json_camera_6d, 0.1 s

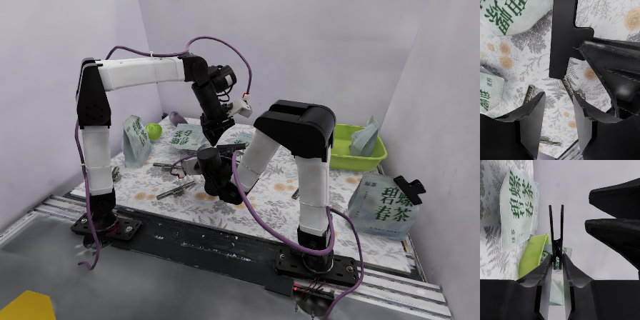R -38 -26 771, -4 -50 87, -5 -87 -50, 11. L -84 -70 769, 29 66 70, 17 68 -71, 35. Camera 576, -1 -82 -57
{"right": {"position": [-0.038, -0.026, 0.771], "rotation": [-0.998, 0.061, -0.014, -0.046, -0.865, -0.499], "gripper": 0.011}, "left": {"position": [-0.084, -0.070, 0.769], "rotation": [0.943, -0.323, -0.081, 0.172, 0.680, -0.713], "gripper": 0.035}}

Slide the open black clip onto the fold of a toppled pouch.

{"right": {"position": [-0.035, -0.018, 0.762], "rotation": [-0.996, 0.087, 0.012, -0.082, -0.871, -0.484], "gripper": 0.000}, "left": {"position": [-0.093, -0.084, 0.755], "rotation": [0.912, -0.410, -0.009, 0.284, 0.647, -0.708], "gripper": 0.072}}
